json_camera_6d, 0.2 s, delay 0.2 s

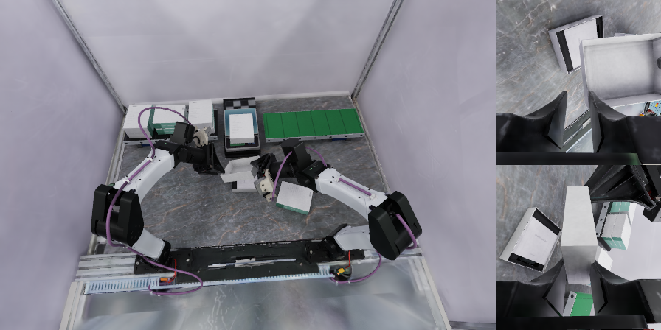R 24 11 915, -86 14 48, -38 -81 -45, 30. L -108 18 950, 63 14 76, 77 -18 -61, 30. Camera 968, -2 -50 -87
{"right": {"position": [0.024, 0.011, 0.915], "rotation": [-0.331, 0.572, -0.750, -0.380, -0.809, -0.449], "gripper": 0.030}, "left": {"position": [-0.108, 0.018, 0.950], "rotation": [-0.049, -0.975, 0.218, 0.773, -0.175, -0.610], "gripper": 0.030}}

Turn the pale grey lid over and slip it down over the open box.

{"right": {"position": [0.028, 0.015, 0.918], "rotation": [-0.429, 0.298, -0.853, -0.269, -0.943, -0.194], "gripper": 0.000}, "left": {"position": [-0.127, 0.019, 0.955], "rotation": [0.189, -0.982, 0.011, 0.716, 0.131, -0.685], "gripper": 0.030}}
